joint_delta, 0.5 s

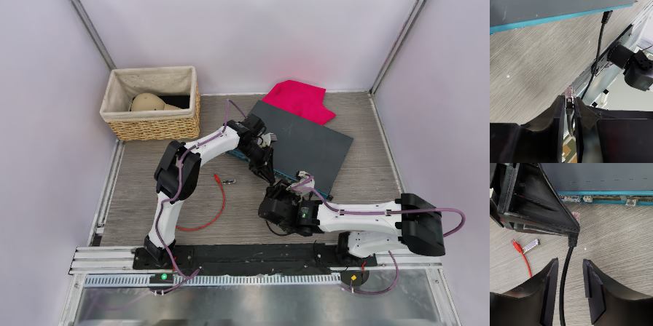R joints 73 71 37 -23 58 87, 196 -73 116, 89 6 -45, -21 -83 -52, 26. L joints -40 124 98 -47 44 -31, 255 -72 92, -29 -67 -69, -14 -68 72, 9. Camera -174 6 951, 50 2 -87, -1 -100 -3

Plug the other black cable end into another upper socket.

R478656641324472714504 L500500500500498500491
